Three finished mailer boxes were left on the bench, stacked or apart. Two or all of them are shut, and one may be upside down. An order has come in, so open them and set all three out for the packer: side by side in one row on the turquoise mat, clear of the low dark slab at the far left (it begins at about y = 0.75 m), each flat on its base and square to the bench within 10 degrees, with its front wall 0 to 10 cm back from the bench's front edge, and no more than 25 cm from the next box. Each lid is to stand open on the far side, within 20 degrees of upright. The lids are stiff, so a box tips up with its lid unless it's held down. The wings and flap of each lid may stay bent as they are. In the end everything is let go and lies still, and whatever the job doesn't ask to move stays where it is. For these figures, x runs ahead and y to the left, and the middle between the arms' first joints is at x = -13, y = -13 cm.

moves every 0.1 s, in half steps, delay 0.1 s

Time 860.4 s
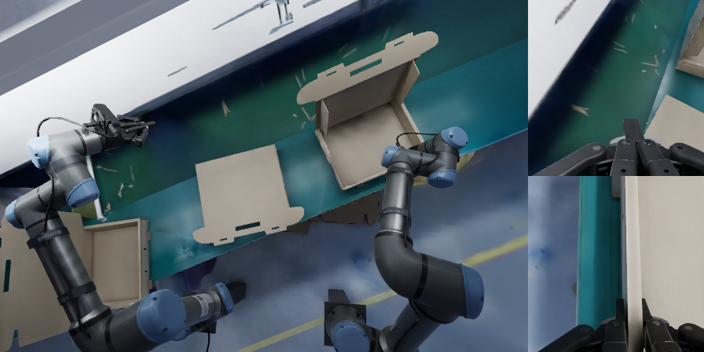C574 R579824325460591491463493593013 L374707341550571549570500428001

hold
hold
hold
R500500500500500500532
R500500500500500500532
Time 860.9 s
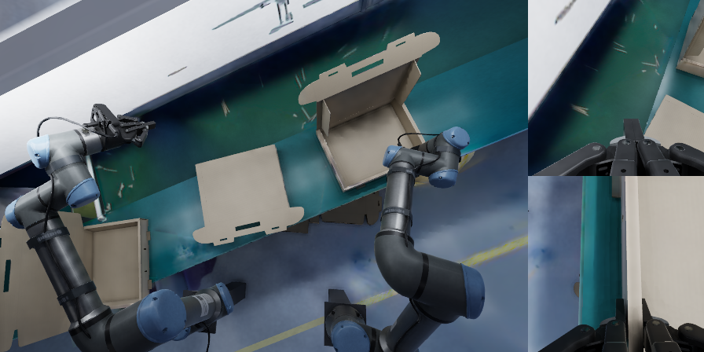C574 R579825325460591491463493592013 L374707341550571549570500428001

R500498500500500500532
R500498500500500500520
R500484500500500500507
R500472500
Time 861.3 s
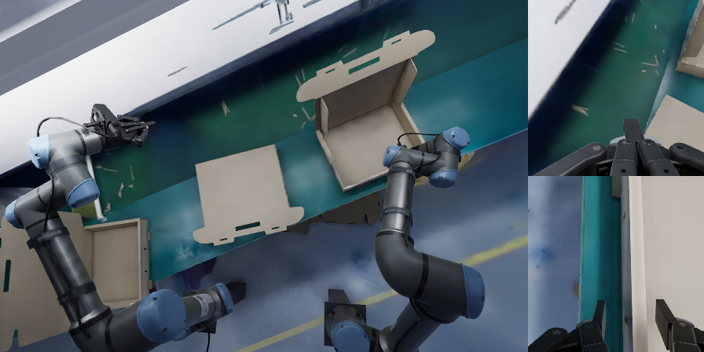C574 R579825325460591491463493592045 L374707341550571549570500428001

R500440502
R502418502
R502412502500500500460
R500424502500500500460
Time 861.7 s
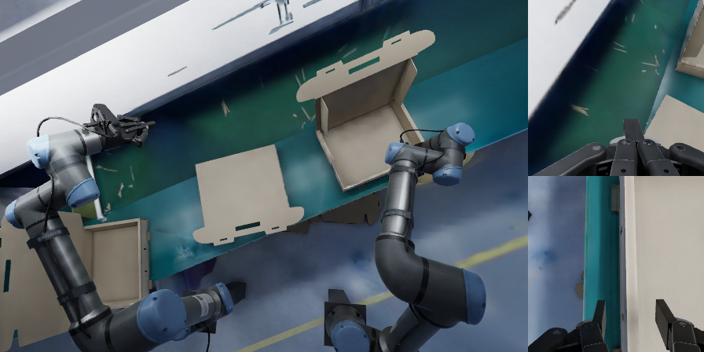C574 R579815325460591491463493592044 L374707341550571549570500428001

R500444500500500500460
R500454500500500498474
R500474500500500498491
R502486502
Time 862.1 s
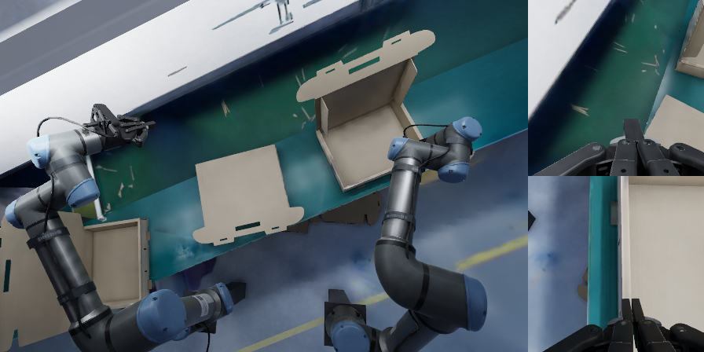C574 R579805325460591490463493593001 L374707341550571549570500428001

R500496502
hold
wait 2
L500500500500500500540
L500500500500500500540
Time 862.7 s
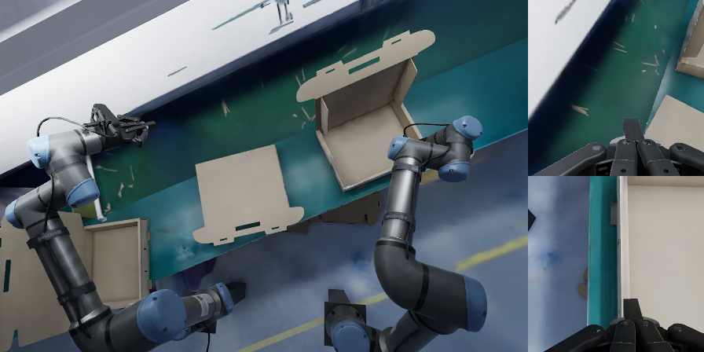C574 R579804325460591490463494593000 L374707341550571549570500428001

L500500500500500500540
L500500500500500500538
L500498500500500500526
L500498500500500500514
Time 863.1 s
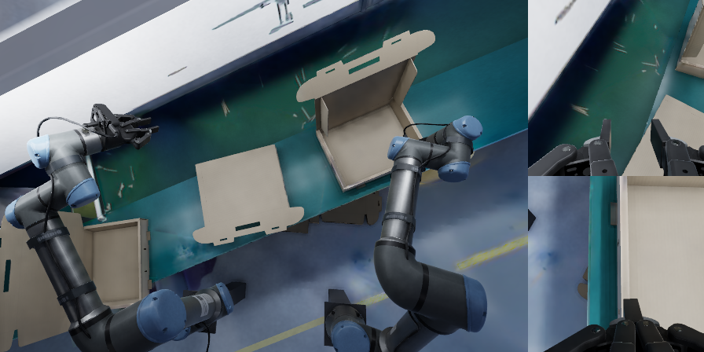C574 R579804325460591490463493593000 L374707341550571549570500428042

hold
hold
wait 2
L501538510494504499500
L504636533482516502500
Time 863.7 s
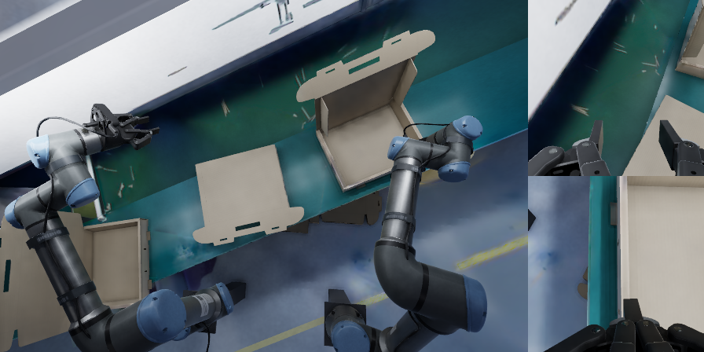C574 R579804325460591490463493593000 L374707341550571549570500428051

L517766548463532504500
L516716536472526503500
L530754517466532502500
L545780493464538500500
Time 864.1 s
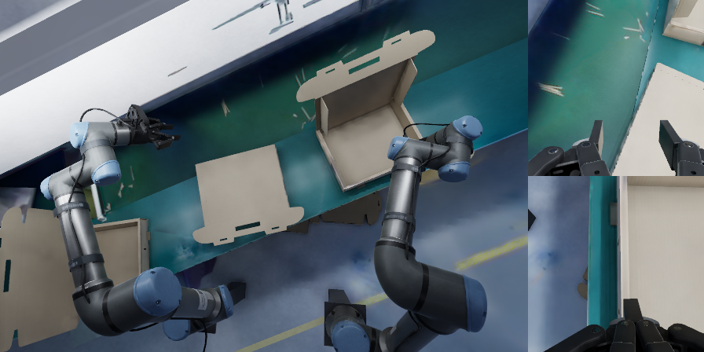C574 R579804325460591490463493593000 L377742347555578529558489420051

L541752492466534500500
L539702474472530499500
L527632475482522500500
L525612477486518498500
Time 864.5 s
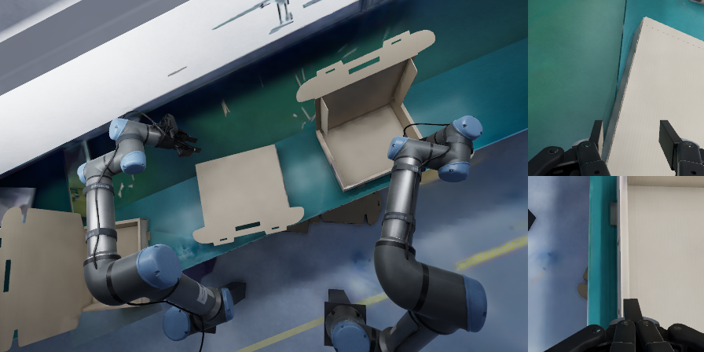C574 R579804325460591490463493593000 L385788344558581498539471413051

L507530493
hold
hold
hold
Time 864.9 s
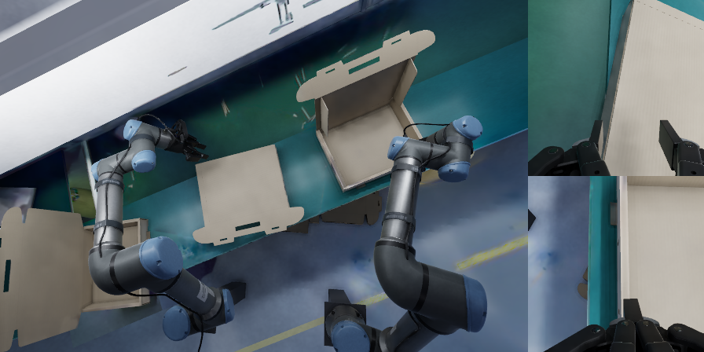C574 R579804325460591490463493593000 L386791343558581496537469412051

L520538516499508490500
L562606543501524470500
L579638551504528462500
L555594532503518474500
L517530508501504492500
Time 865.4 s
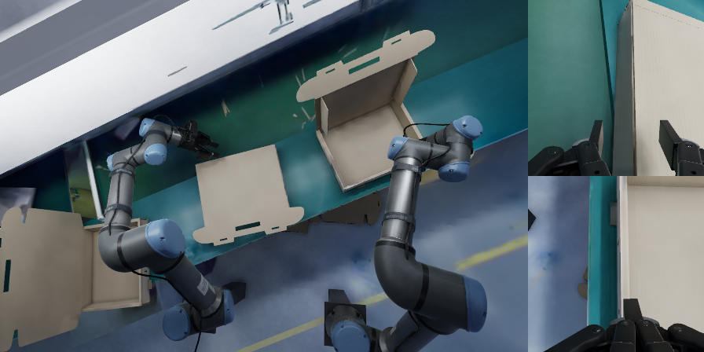C574 R579804325460591490463493593000 L395808349570571490521466408051

hold
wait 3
R496502500
R484504498500504498500
R466510496503510494500
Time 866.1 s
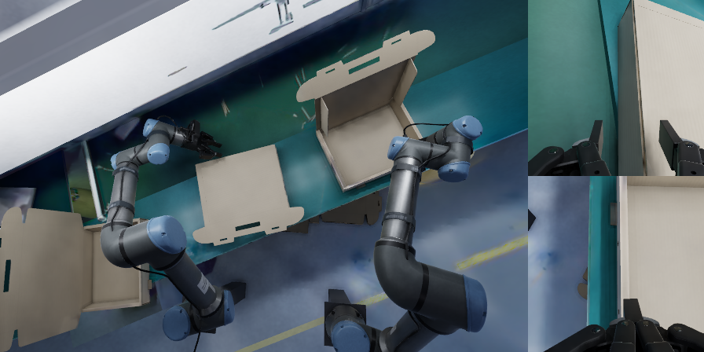C574 R579804325460591491463493593000 L396809350571570489520466408051

R446516494503516490500
R429520488505520487500
R415520483505522487500
R407522472507526487500
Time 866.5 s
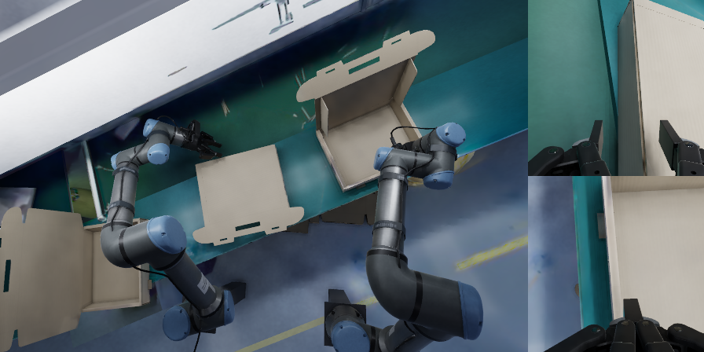C574 R569807324465594496472493596000 L396810350571570489520465408051

R401522463509530489500
R399524449513532489500
R398522439515534492500
R401520429515534496500
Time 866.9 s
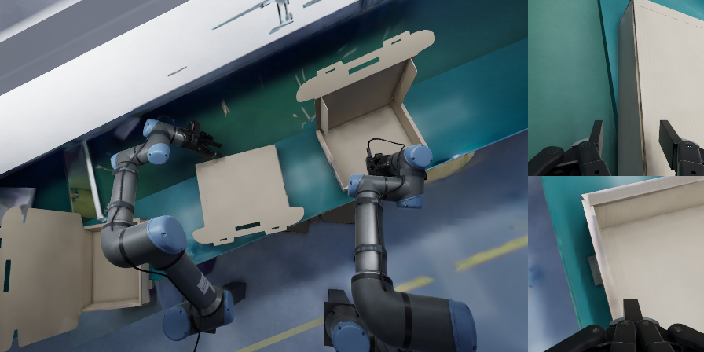C574 R551811317473596509489488599000 L396809350571570489520466408051

R408518422516536500500
R419516417516534504500
R429512414517532506500
R441510417515528508500
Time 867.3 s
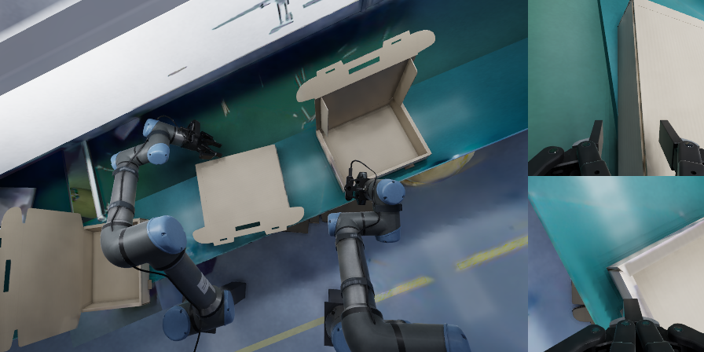C574 R534814301477594526513477596000 L396809350571570489520466408051

R452508422513524507500
R465506434509520507500
R475504449507516507500
R485504468506510505500
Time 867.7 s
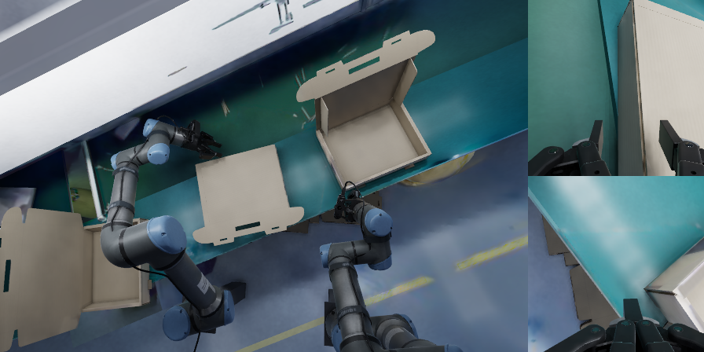C574 R527814290477591535526471592000 L396809350571570489520466408051

R494504485
R499502494
hold
hold
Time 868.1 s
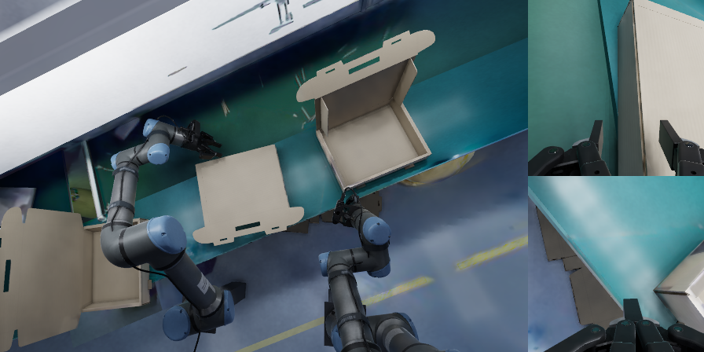C574 R525815287476590537529470591000 L396809350571570489520466408051

R500504498
R500504498
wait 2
R498502500
R492506503500502504500
R481512508501502508500
R468516513505504513500
R458520514506504515500
R450524513506506519500
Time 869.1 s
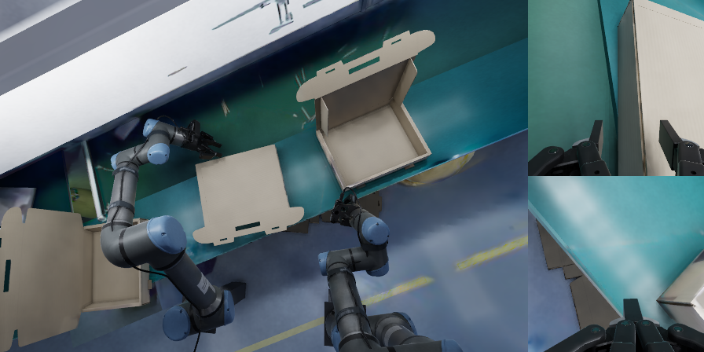C574 R522817289472588539532470590000 L396809350571570489520466408051

R445528510506506523500
R439528505505506525500
R434526499505504527500
R430524492505504529500
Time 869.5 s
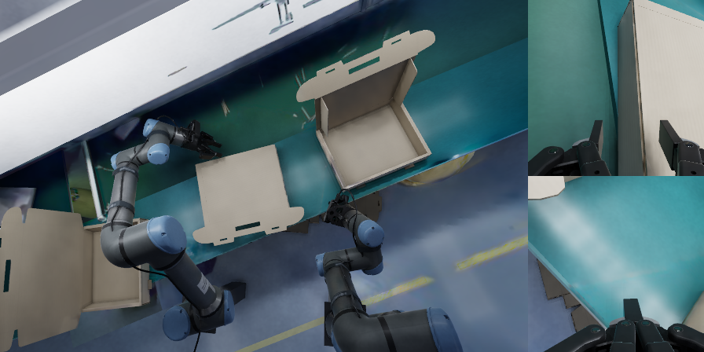C574 R512821291462582544540472587000 L396809350571570489520466408051

R429524486503504530500
R430520478502502532500
R433516471501502532500
R436510463501500532500
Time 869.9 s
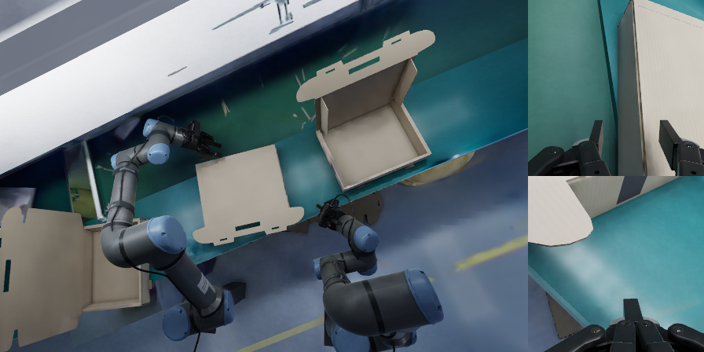C574 R499825288448572546546478586000 L396809350571570489520466408051

R439506455499500530500
R445502452499498530500
R450500446499496528500
R455496447497496526500
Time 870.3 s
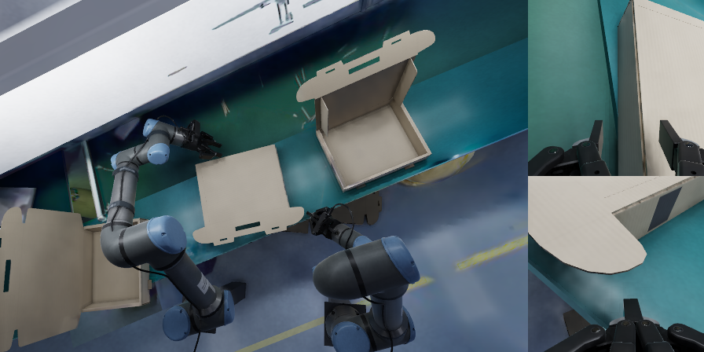C574 R488826280435561546549487586000 L396809350571570489520466408051

R462494446497496524500
R467492450496496522500
R475492455496496518500
R480492464496496514500
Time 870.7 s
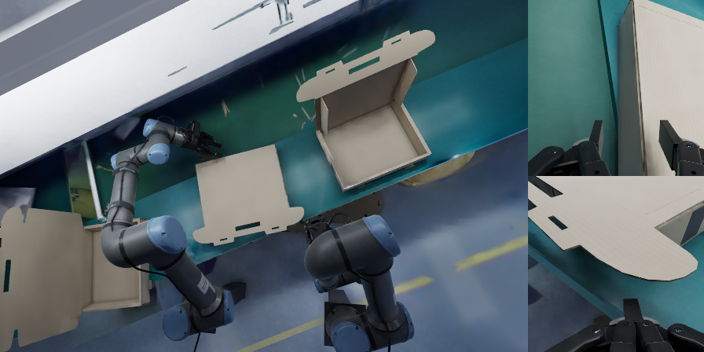C574 R481825271426551543548496587000 L396809350571570489520466408051

R485494472499496510500
R490498483499498506500
R495498491
hold
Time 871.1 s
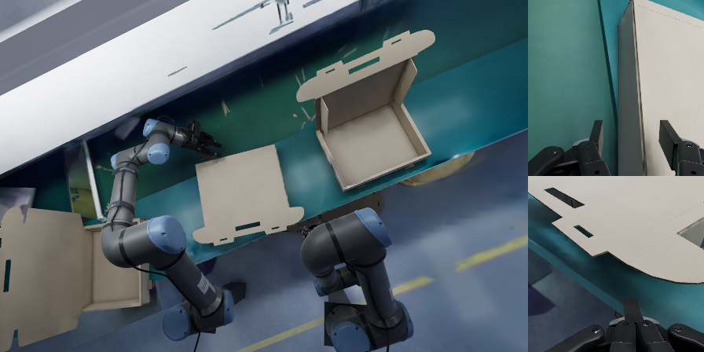C574 R479824266422547542547500588000 L396809350571570489520466408051

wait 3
L500506502
L500510502
L500514502
L502516500
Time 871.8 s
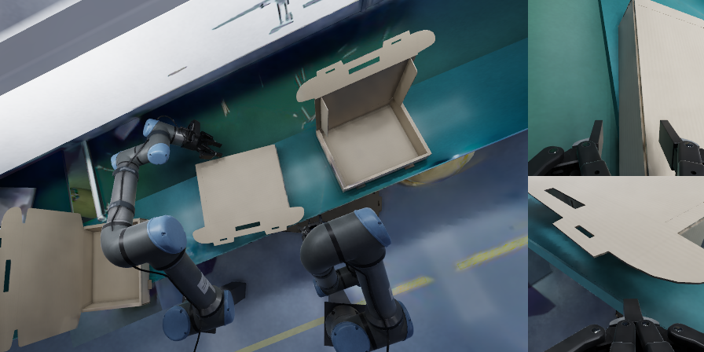C574 R479824266422547542547500588000 L396810350571570489520466408051

L502516500
L502514500
L500514500
L500512500
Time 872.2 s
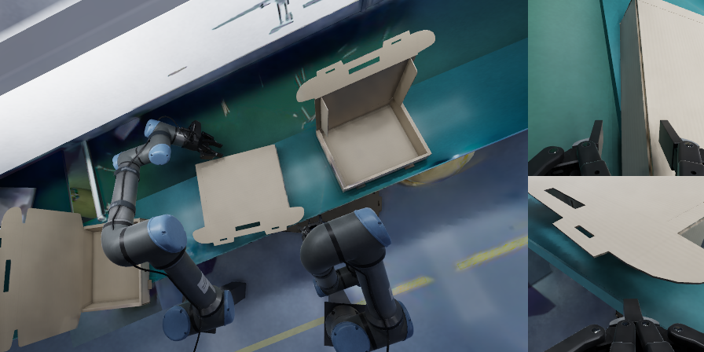C574 R479824266422547542547500588000 L396812350571570489520466408051

L500512500
L500510500
L500510500
L500510498
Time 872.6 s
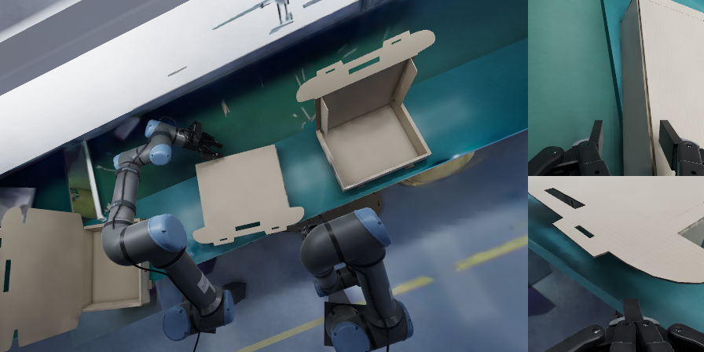C574 R479824266422547542547500588000 L396813350571570489520466408051

L500512500
L500512500
L500510500
L500508500
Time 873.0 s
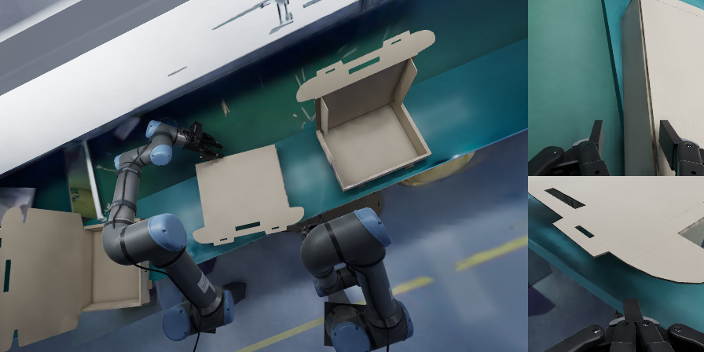C574 R479824266422547542547500588000 L396814350571570489520466408051

L500510500
L500510500
L502510500
L502508500
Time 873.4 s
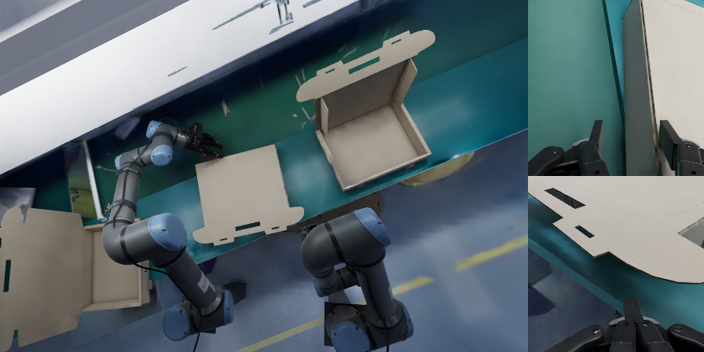C574 R479824266422547542547500588000 L396815350571570489520466408051

L502506500
L500504500
L500504500
L500504500
L500504500
L500504500
L500504500
L498504500
R491500507
R481500512
R472500519
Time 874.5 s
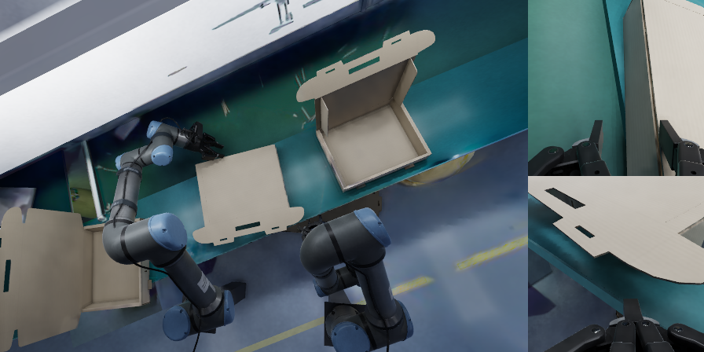C574 R478824266422547541547500588000 L397815350571570489520466408051

R470500519
R470500519
R470500517
R472500517
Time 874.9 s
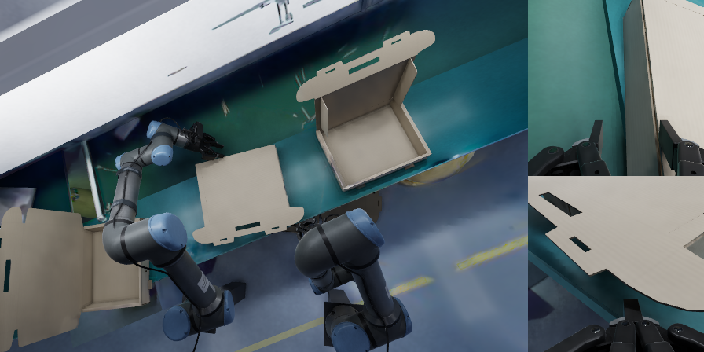C574 R473824269422547541547500588000 L397815350571570489520466408051

R478498514
R482474520
R481448528 L500504498
R500500500 L500504496
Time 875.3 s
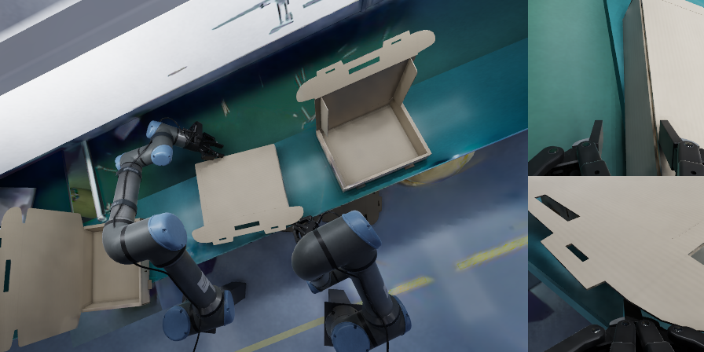C574 R471825270423548541547500588000 L396815351571570490520466408051

R500500500500500500500 L500504496
L500504498
R505508494 L500504498
L500504498
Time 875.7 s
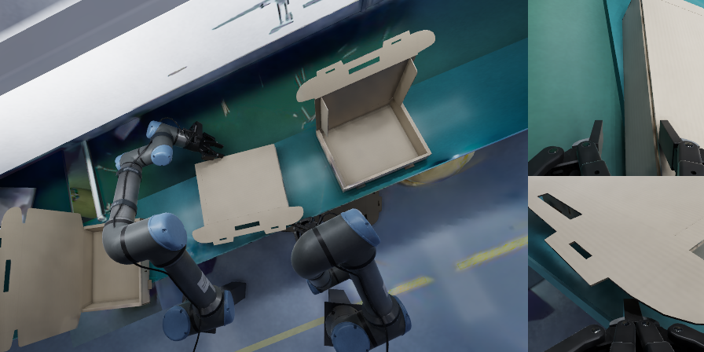C574 R471824270422548541547500588000 L396815351571570490520466408051

L500504496
R486472515 L500504496
R474444531502500502500 L500504498
R474412531 L500504498
R500500500500500500500 L500506496
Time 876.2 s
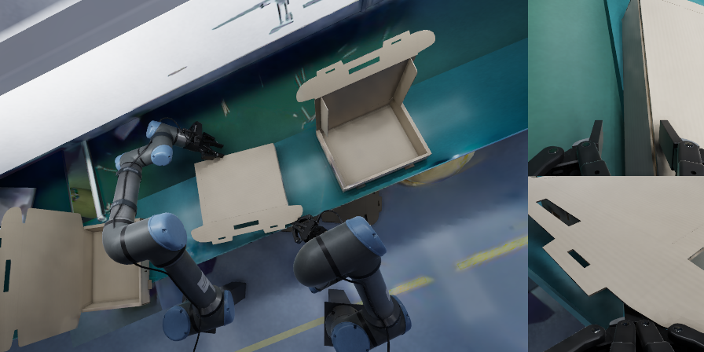C574 R469821272423549541547501588000 L396815351571570490520466408051

R500500500500500500500 L502508496
R519560478494500495500 L502506496
R505506494 L500506496
L500506496
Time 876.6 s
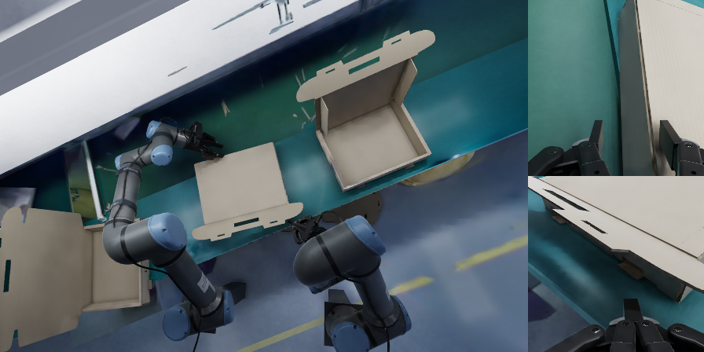C574 R470822271423549540547501588000 L396815351571570490520466408051

L500506496
L500506496
R491476523502500502500 L500506496
R481454546504500504500 L502506496
R481422546 L500506496
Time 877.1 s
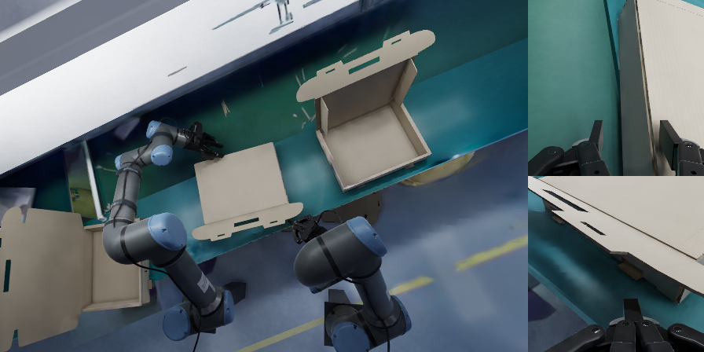C574 R468818275422548541547501588000 L396815351571570490520466408051

R489414525 L500506496
R497404512 L501506494
R498406514 L501506494
R496404518 L501506494
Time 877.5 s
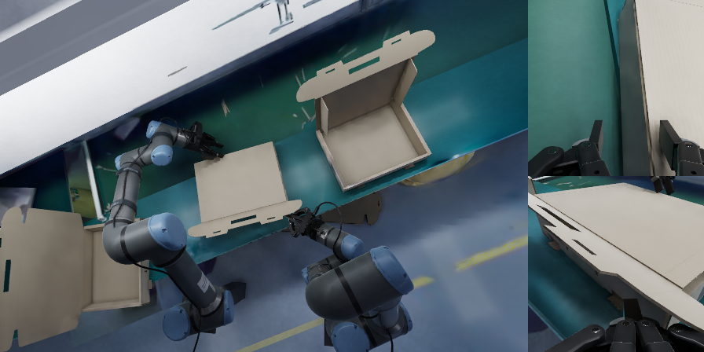C574 R467803278422547541547501588000 L396815351571570490520466408051

R496404522 L500506496
R493404525 L501506494
R493406531 L501508494
R492408535 L501508494
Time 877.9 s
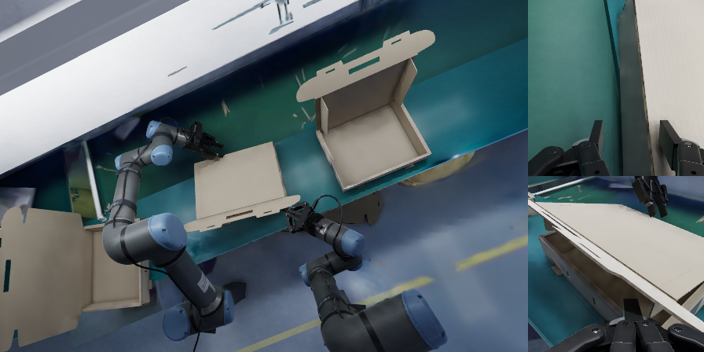C574 R466788282422547541547501588000 L396815351571570490520466408051

R492412539 L500508496
R491414543 L501508494
R489414547 L501510494
R488416551 L501510492
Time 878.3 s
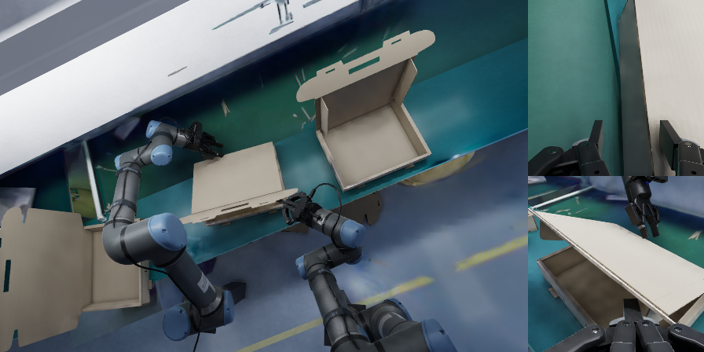C574 R464773289422547541547501588000 L396815351571570490520467408051

R488418555 L501510492
R488424559 L501512492
R487426561 L501512492
R485430565 L501514490
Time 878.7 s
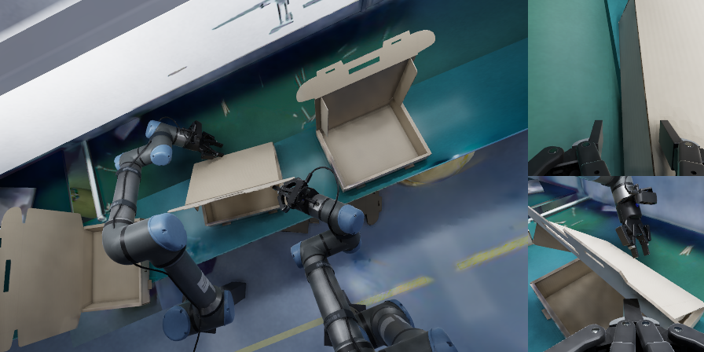C574 R462759299422547541547501588000 L396814352571570491520467408051

R484434569 L501514490
R489458545 L501514490
R496482522 L503520488
L502520486
